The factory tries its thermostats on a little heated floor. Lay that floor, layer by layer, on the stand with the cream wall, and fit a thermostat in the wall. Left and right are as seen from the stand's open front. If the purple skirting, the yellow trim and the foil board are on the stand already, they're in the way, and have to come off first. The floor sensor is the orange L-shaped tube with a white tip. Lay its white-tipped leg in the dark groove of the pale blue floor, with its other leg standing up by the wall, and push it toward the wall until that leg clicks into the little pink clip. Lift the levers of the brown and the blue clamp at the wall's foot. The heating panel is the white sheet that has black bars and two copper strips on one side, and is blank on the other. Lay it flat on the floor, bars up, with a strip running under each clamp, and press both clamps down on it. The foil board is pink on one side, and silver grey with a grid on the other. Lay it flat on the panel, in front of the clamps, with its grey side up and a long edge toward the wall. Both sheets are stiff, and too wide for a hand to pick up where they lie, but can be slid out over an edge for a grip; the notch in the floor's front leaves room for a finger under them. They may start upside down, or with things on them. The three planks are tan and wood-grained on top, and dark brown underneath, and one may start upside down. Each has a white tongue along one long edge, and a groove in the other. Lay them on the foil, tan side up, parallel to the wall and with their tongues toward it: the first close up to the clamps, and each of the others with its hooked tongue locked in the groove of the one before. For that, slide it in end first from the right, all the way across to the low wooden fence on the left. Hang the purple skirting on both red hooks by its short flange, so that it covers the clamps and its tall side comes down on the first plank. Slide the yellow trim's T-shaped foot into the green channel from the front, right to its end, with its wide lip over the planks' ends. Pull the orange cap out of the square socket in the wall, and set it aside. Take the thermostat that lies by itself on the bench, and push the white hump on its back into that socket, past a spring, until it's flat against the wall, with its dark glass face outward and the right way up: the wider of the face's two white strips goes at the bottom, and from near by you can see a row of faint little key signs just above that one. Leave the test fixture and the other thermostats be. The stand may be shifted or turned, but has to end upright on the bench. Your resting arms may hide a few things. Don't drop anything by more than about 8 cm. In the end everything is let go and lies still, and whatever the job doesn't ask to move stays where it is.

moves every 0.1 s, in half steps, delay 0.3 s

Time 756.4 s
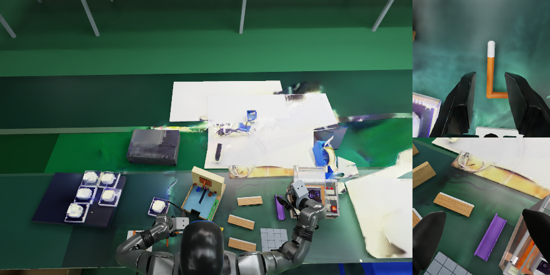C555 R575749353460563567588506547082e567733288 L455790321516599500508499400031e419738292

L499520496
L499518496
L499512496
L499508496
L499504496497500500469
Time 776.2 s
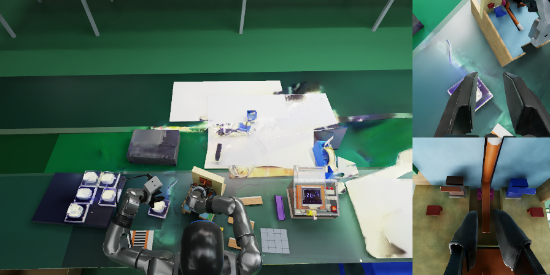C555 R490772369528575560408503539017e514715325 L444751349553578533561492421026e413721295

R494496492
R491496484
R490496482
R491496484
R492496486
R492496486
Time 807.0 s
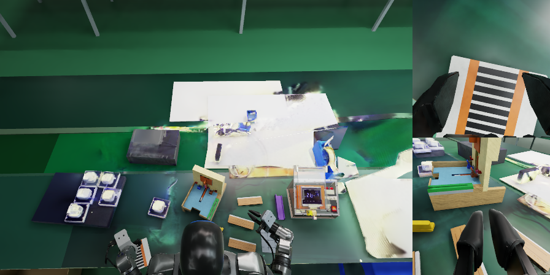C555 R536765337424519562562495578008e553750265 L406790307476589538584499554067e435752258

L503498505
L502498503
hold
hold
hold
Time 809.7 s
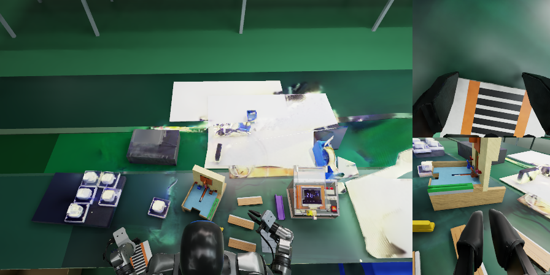C555 R536765337424519562562495578008e553750265 L405794308482594531583498555067e429749260

L506488491495500493500
L502478496498500497500
L495468506e483486500
L493474507e485484496
L500488503
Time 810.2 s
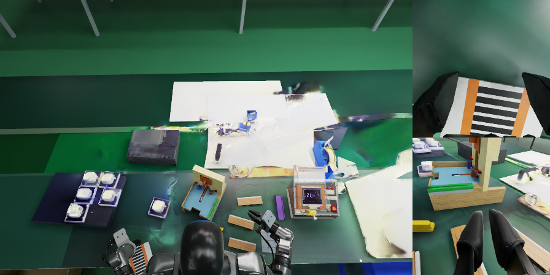C555 R536765337424519562562495578008e553750265 L407794307485595528583497555067e428748259

L502500499
L498502497
L498502497
L498500497
L498500497
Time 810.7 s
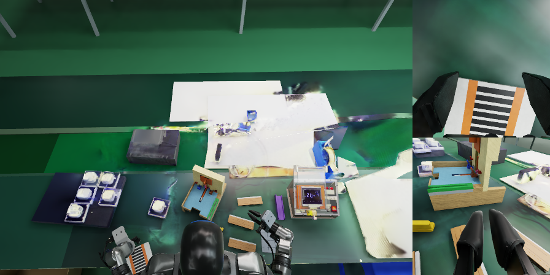C555 R536765337424519562562495578008e553750265 L406790308485595529584496555067e426746260

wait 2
L501498504503502500500e499498498
L507496520506506498500e496498505
L515490546512514496500e491498516
L525486568518524495500e485498528
L535480585523530494500e484498536
L546474597525536494500e481496543
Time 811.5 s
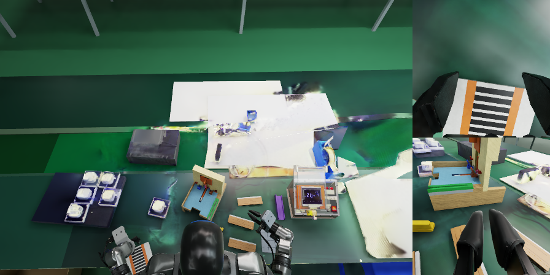C555 R536765337424519562562495578008e553750265 L407789309487594531584494553067e425746260

L556464605529542492500e478492552
L565456606529548492500e477486555
L572448603530554494500e476482560
L577444595528558495500e478476562
L579440584527560496500e479470561
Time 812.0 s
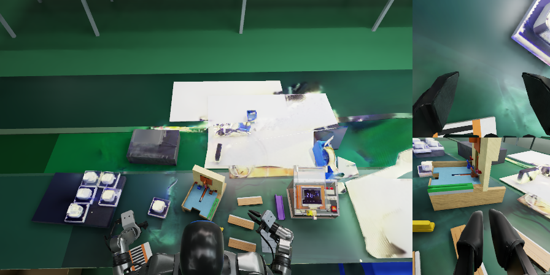C555 R536765337424519562562495578008e553750265 L416783329503587550594481527067e421744269

L577438571524560500500e480464558
L573438556521560502500e483460553
L566440542519560506500e486456549
L557442529516558509500e487454544
L546448517512556511500e489452537
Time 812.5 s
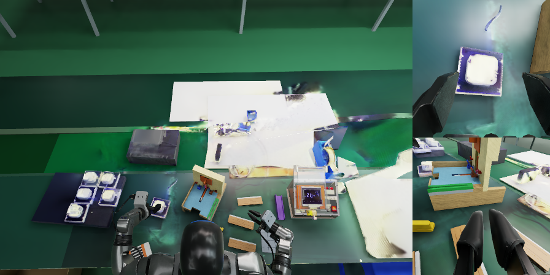C555 R536765337424519562562495578008e553750265 L433769348531575559595476479067e416738282

L536452506508552511500e492452530
L523458498505546514500e493454525
L515464494502540513500e494456519
L506468491502534513500e496460515
L500472490501528512500e497466510
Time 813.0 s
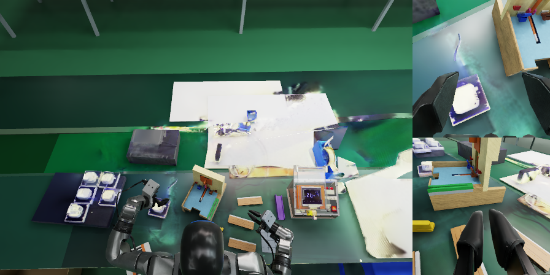C555 R536765337424519562562495578008e553750265 L444757352551572547578485439067e413727291

L497476492501522512500e497472507
L496478498501516509500e499478506
L494484502502510506500e501486504
L493488505503504505500e500492503
L496488508505500504500
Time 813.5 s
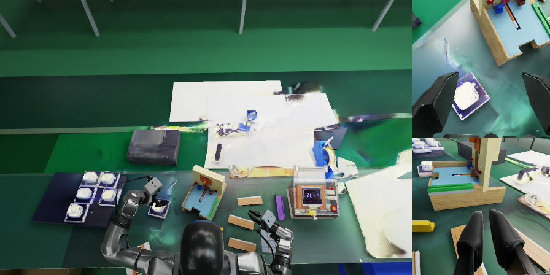C555 R536765337424519562562495578008e553750265 L445752349554577533562489423067e412720293

L497486510507500503500
L497488510507500503500
L495488511506498501500
L497488510
L497492507
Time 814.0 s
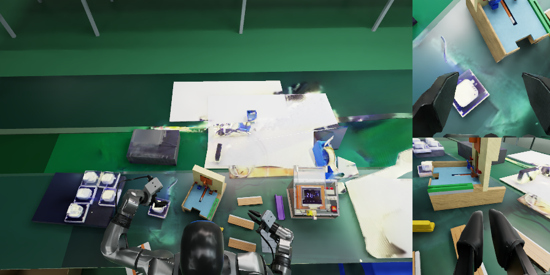C555 R536765337424519562562495578008e553750265 L445752348554579530560489421067e412718294

L500496503
hold
hold
hold
L500504500501500502500e499502498
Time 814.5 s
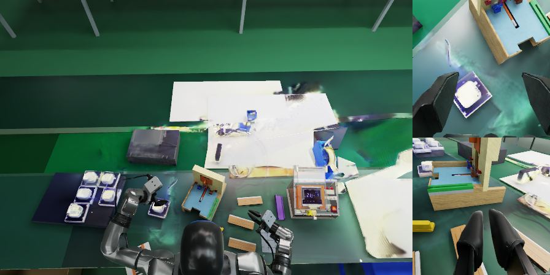C555 R536765337424519562562495578008e553750265 L444751349554578532560491421067e412718294

L496516498501500504500e499506496
L495534493501502509500e500514493
L493552490502502513500e499522488
L494564487505502518500e500530486
L491572484508502521500e499534478
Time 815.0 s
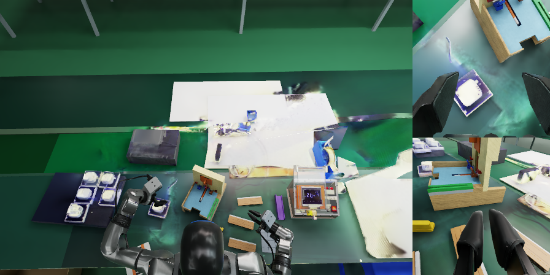C555 R536765337424519562562495578008e553750265 L444752349552579532561492421067e412719293

L491576477509504523500e500538473
L492578471512504524500e502538464
L493574466516504523500e502538454
L497568461519506523500e504536446
L499558457522504521500e506534439
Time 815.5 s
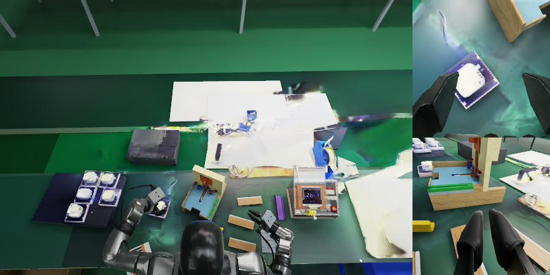C555 R536765337424519562562495578008e553750265 L441769344539586533561503421067e412726288

L499546454524504520500e508528431
L500532451527502518500e509520425
L501516453530500518500e511510422
L503502452531498517500e514502419
L503490452530498515500e517494420
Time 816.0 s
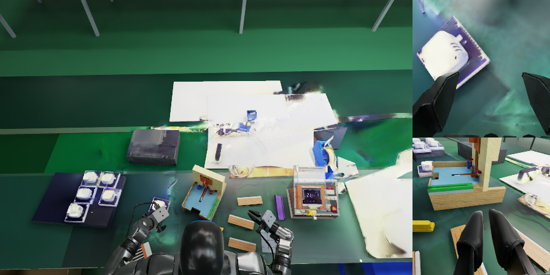C555 R536765337424519562562495578008e553750265 L438785332525587543559522422067e413733275

L501478456530496515500e521486422
L500468458530494515500e522480426
L500460461528494515500e523474432
L500456466526494513500e524468440
L501454470524496513500e524468447
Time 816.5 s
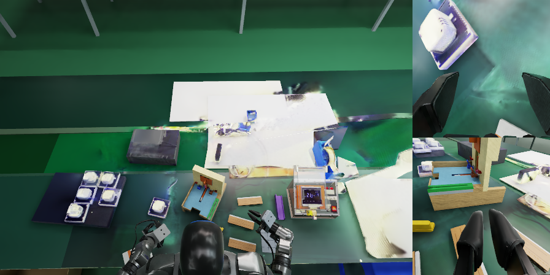C555 R536765337424519562562495578008e553750265 L436785321510579561557545432067e417732257

L503458473520496511500e522468455
L504464478516496509500e519472465
L505472482511498505500e515478472
L507482485506498501500e512484482
L509492489e508490487
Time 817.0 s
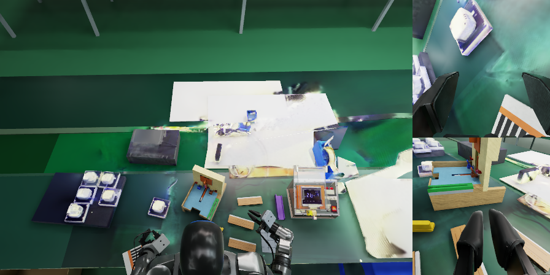C555 R536765337424519562562495578008e553750265 L433777315497567574554564444067e421726246

L512498489
L511504488
L510504486
L510506486
L510506486
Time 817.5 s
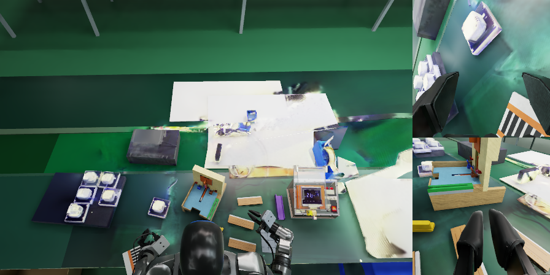C555 R536765337424519562562495578008e553750265 L433773314495563578552568448067e422724243

L509504491
L505502494
L505502497
hold
hold
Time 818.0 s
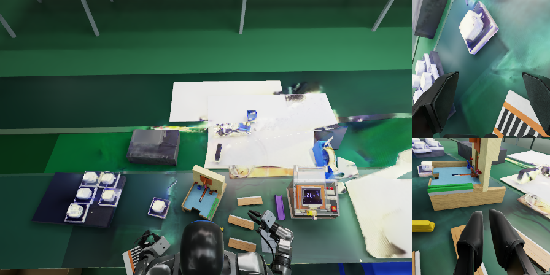C555 R536765337424519562562495578008e553750265 L433774313495564577553567448067e423723243

hold
hold
L502502499e500500500
L508510494495502493500e498500501
L516520489490502485500e497500502
L531532481483504473500e496500505
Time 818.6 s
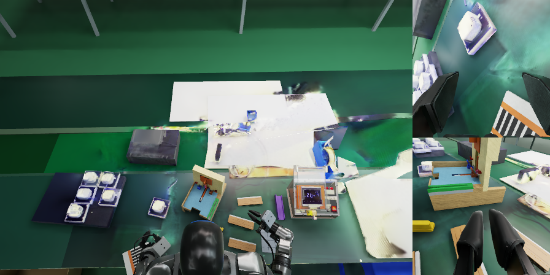C555 R536765337424519562562495578008e553750265 L434774312496564577553566447067e423723242

L542540473478504464500e495502506
L553544468473504455500e493504507
L560542463472504449500e494504509
L566536461470502443500e492504510
L568528462470500436500e491504511
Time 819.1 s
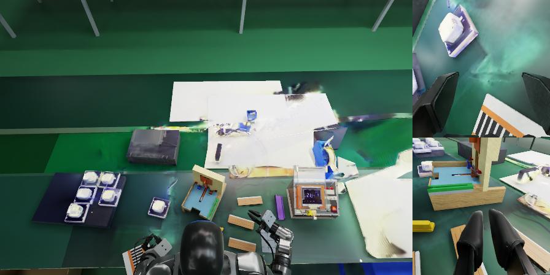C555 R536765337424519562562495578008e553750265 L439779309507571570561552441067e422723243

L568518465470498433500e491504511
L564506470473494431500e491504511
L557494477475488430500e492504513
L547484487479484429500e492504513
L533476499483480431500e490504514
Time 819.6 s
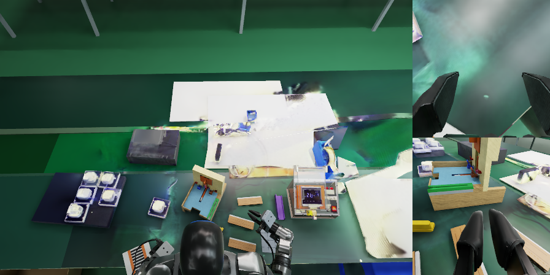C555 R536765337424519562562495578008e553750265 L453785301540574554574509434067e421724245

L517470510487476433500e490504514
L499468520491470438500e490502514
L481468528495466445500e492502513
L465470534500464451500e492502513
L452474539503462459500e492502513
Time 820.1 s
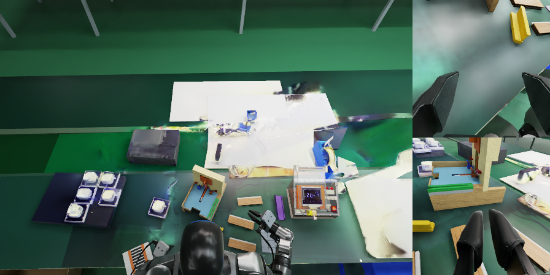C555 R536765337424519562562495578008e553750265 L462781300566553553575462445067e419725248

L440478537506460467500e492502513
L432482535508460473500e492500513
L429486531509462481500e494502512
L426490527510466486500e494500512
L430492522509468491500e494500509
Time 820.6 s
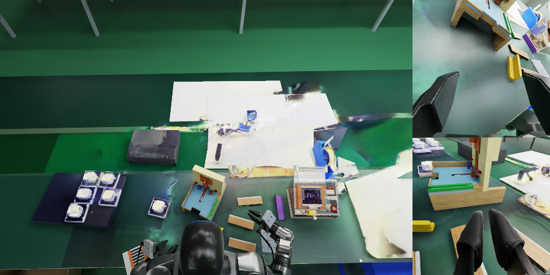C555 R536765337424519562562495578008e553750265 L454775307563530571570439464067e418726250

L435494519508472494500e494500509
L445494512506478498500e496500508
L455496509506484501500e497500507
L470498506504490502500e496500505
L481500504501494502500e498500504
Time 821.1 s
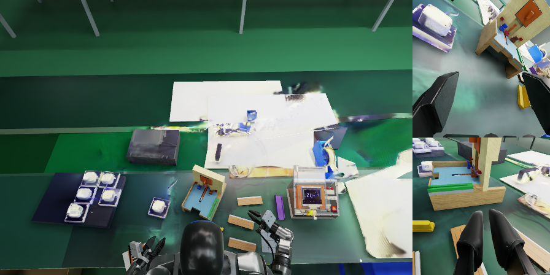C555 R536765337424519562562495578008e553750265 L441772312547520586571434476067e417726252

L490500502
L492500503
L492500503
L492500503
L494500502
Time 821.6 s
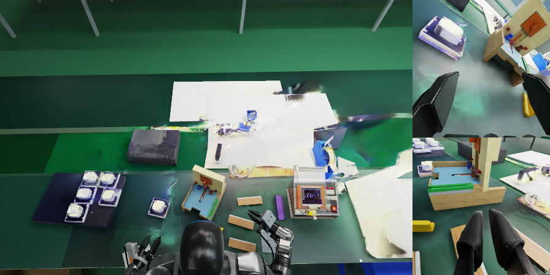C555 R536765337424519562562495578008e553750265 L437772313542518589572434479067e417726252

L496500501
hold
hold
hold
hold
L502498503502500499500e503504498
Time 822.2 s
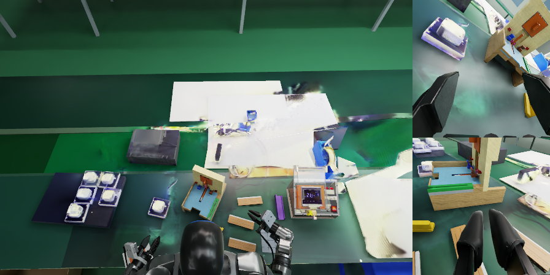C555 R536765337424519562562495578008e553750265 L436772313542519589573435480067e417726252

L509494506505502497500e509510491
L517492507507504493500e517518483
L523488508508508494500e524524476
L521488509508510494500e533528470
L517490507506510498500e539530468
L507496503502506503500e544530469
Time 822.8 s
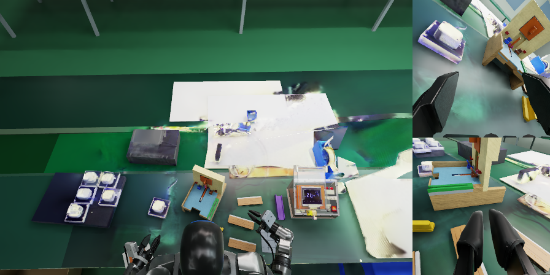C555 R536765337424519562562495578008e553750265 L437771314542515590571433478067e419728250

L499500498497504507500e544528472
L490508492493500507500e544524476
L485512489491498509500e539520480
L484512487490496507500e533514484
L489508491492498506500e522508490
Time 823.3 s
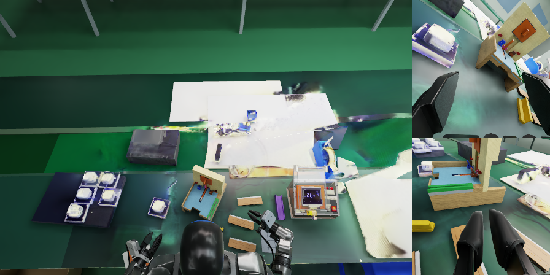C555 R536765337424519562562495578008e553750265 L438770315544511589570433474067e427734244

L497504495e511504495
hold
hold
hold
hold
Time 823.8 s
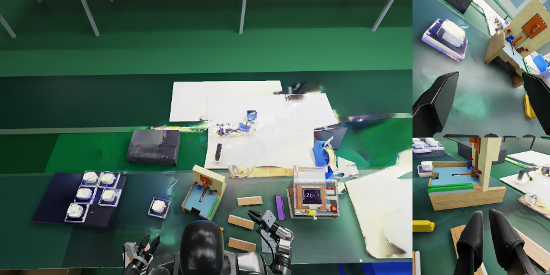C555 R536765337424519562562495578008e553750265 L436772313541518589573434480067e433737241

hold
hold
hold
L498506490490490502500
L495512482476478504500
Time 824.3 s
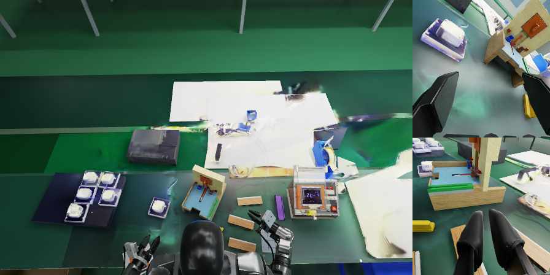C555 R536765337424519562562495578008e553750265 L436772313542518589573434479067e433737241

L494516477469472505500
L493516480469472505500
L493516480469470505500
L494516477469470505500
L496516476468470503506
L497518475468470503506
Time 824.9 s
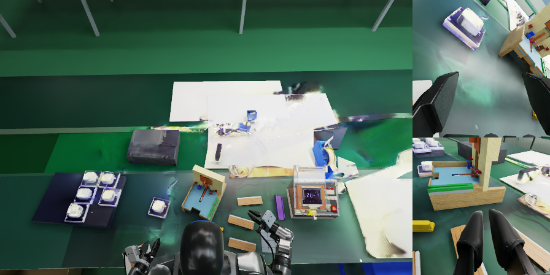C555 R536765337424519562562495578008e553750265 L435775309526536590577436504067e437732236

L497518475468470503505
L499518474467470501500
L499520474467470501500
L500520473467470501500
L501520470467470501500
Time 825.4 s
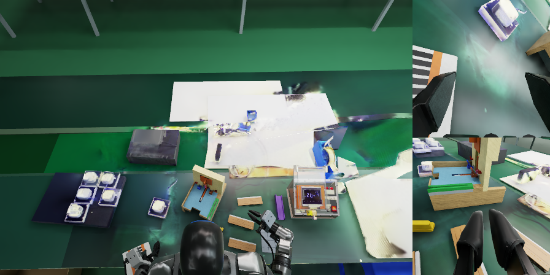C555 R536765337424519562562495578008e553750265 L433779304503558581575445536074e442728232

L501518470467470501500
L501518470467470501500
L502520472467470501500
L504520471467470501500
L504520471467472501500
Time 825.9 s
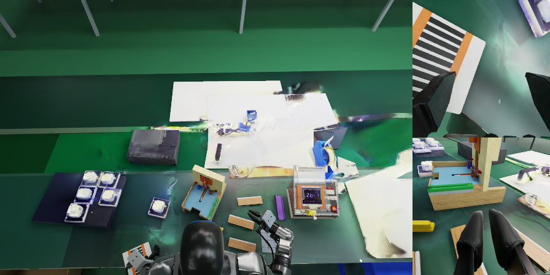C555 R536765337424519562562495578008e553750265 L431783299483576563565461565074e445729231

L505518472468474500500
L504514475473478500500
L507512478476480500500
L506512481478482501500
L507512483480484499500e496518512
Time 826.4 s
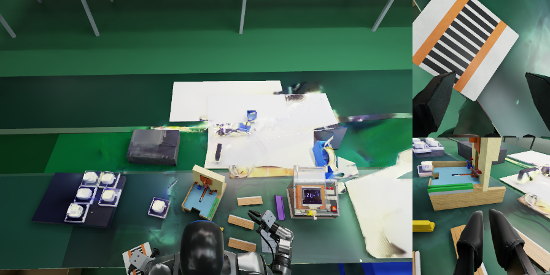C555 R536765337424519562562495578008e553750265 L429786294468587538550481585074e447734233

L506512481480484499500e494516512
L506510484484486499500
L508508490490492497500
L508506494495496496500
L509504496
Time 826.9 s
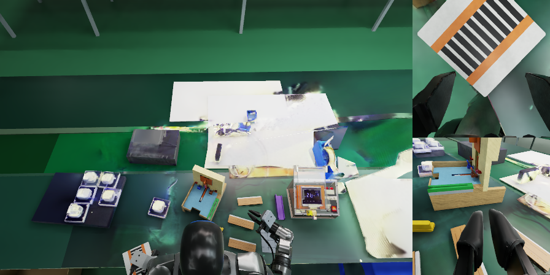C555 R536765337424519562562495578008e553750265 L429788290462590520538496592074e447739236

L509502499
L509502499
L506502498
L504502499
hold
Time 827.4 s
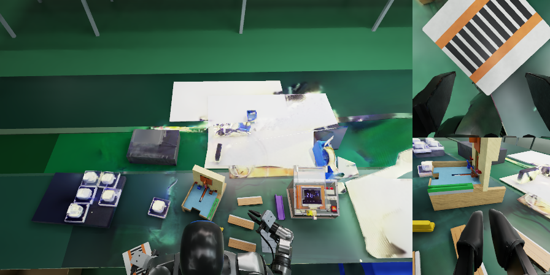C555 R536765337424519562562495578008e553750265 L429789289462591516536498593074e447740237

hold
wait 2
L499514498
L499530496
L498532497
L499528498498502501500
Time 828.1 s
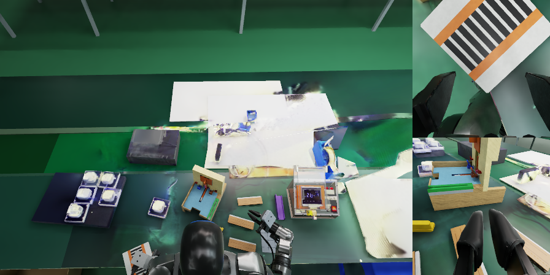C555 R536765337424519562562495578008e553750265 L430789289463592516535498594074e447740237

L498514501
L498506501
L488500514502498503500
L477498523502496503500
L472498530502488503500
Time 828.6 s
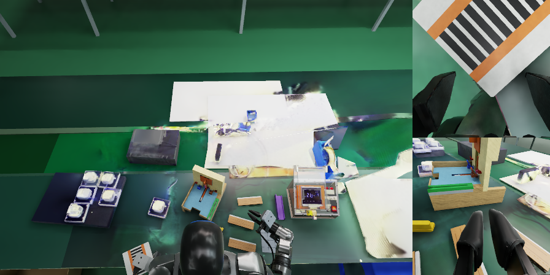C555 R536765337424519562562495578008e553750265 L430795288464592515535499594074e448741238

L475498527498484501500
L482500520498486501500
L489500508500492500500
L491500501
L494498502
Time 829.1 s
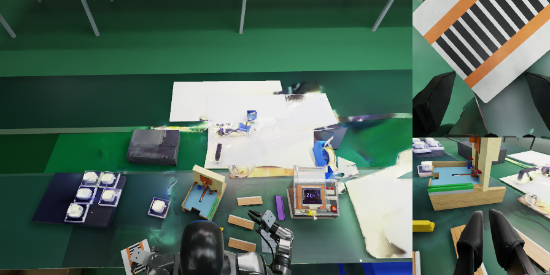C555 R536765337424519562562495578008e553750265 L426794293462591514529498596074e447745242

L494500502
L497490500
L499480498
L500470497
L503468498
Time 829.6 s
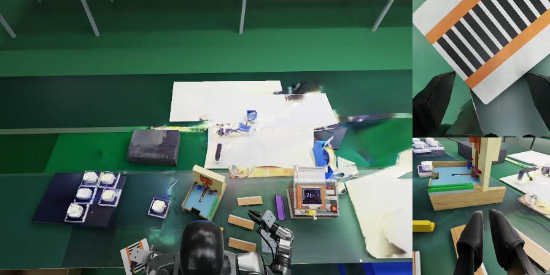C555 R536765337424519562562495578008e553750265 L426795294462591513527498596074e446746243

L502478499
L501490502
hold
hold
hold
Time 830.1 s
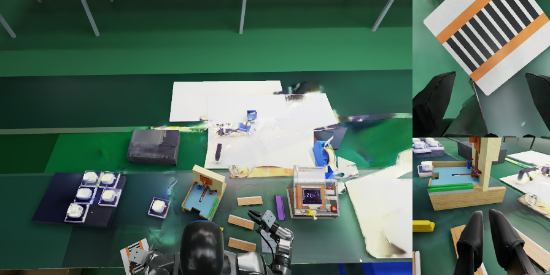C555 R536765337424519562562495578008e553750265 L426790293461591513526498596074e445744242

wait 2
Le468490500
Le442478501
Le427470507
L505504497e428470516
L502504496e424466524
L500502493e424464534
L499502491e425464543
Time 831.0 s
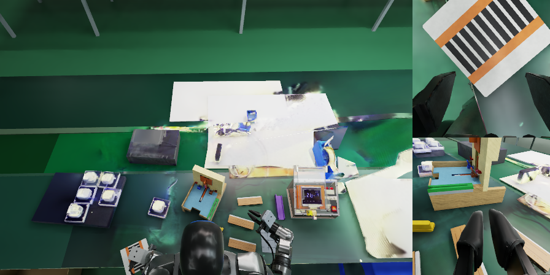C555 R536765337424519562562495578008e553750265 L426789294461591514528497596074e437741242

L498502494
L497502492
L495500493
L493496497
L494498499
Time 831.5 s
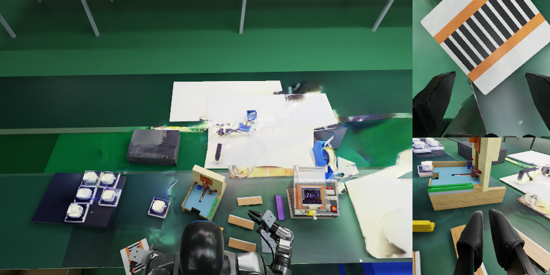C555 R536765337424519562562495578008e553750265 L427790293462592513527497596074e425736247

hold
hold
hold
hold
hold
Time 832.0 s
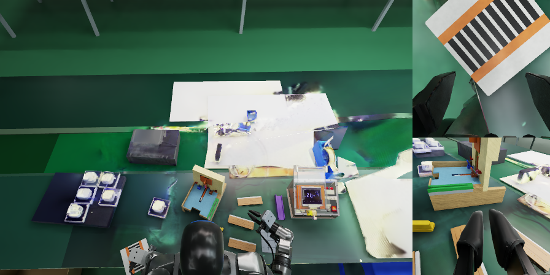C555 R536765337424519562562495578008e553750265 L426790293461591512526498596074e424735248

hold
L497500500498502501500e498500501
L493500500498500504500e500500500
L484498499500500510500e502502499
L474498498501500516500e505502497
L463496496502500523500e505502494
L454494493501500529500e507502493
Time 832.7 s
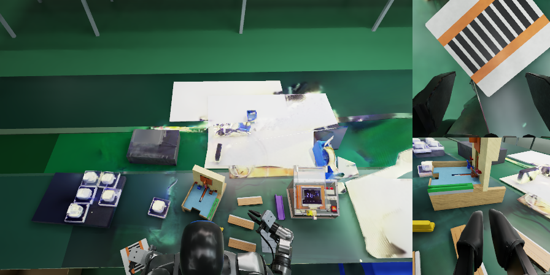C555 R536765337424519562562495578008e553750265 L425790293460591512527499596074e423735249

L448490492500500534500e509502491
L443486489499500540500e512502489
L439484486498502543500e511502488
L437478483496504547500e512500486
L436474482494506551500e512500486
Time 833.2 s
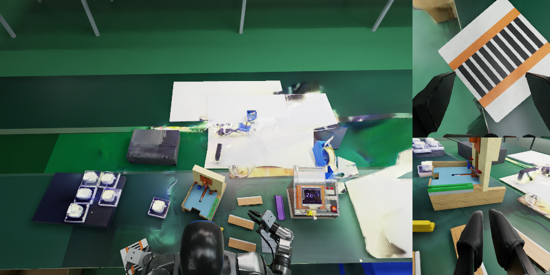C555 R536765337424519562562495578008e553750265 L417789292444582513527503596074e424735248

L436468479493506553500e514500485
L440464476490508556500e516500484
L446460475487510558500e517500486
L450458474484512560500e517500486
L456456475481514560500e519500485
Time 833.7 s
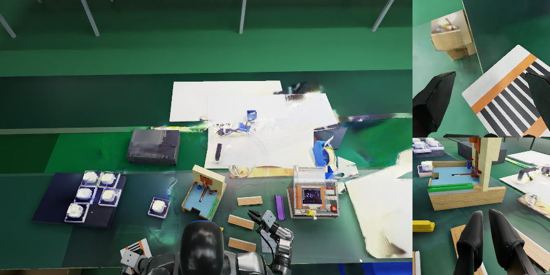C555 R536765337424519562562495578008e553750265 L404785289420559513527516595074e427736245

L464454474478516559500e519500485
L473454475475518559500e519498485
L481456477473520558500e519498485
L491458480470522558500e521500485
L501464480467524557500e521498485
